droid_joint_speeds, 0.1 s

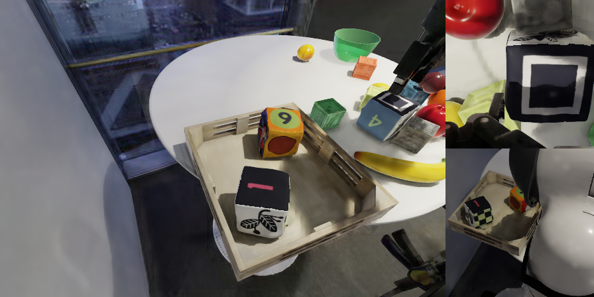R joints 0 2 1 -137 1 139 -8, 494 6 115, 0 0 -100, -16 99 0, 88. Camera 274 531 358, 63 -28 -73, -40 -92 1

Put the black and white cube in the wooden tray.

[0.00, 0.07, -0.01, -0.03, 0.00, 0.12, 0.01, 0.00]
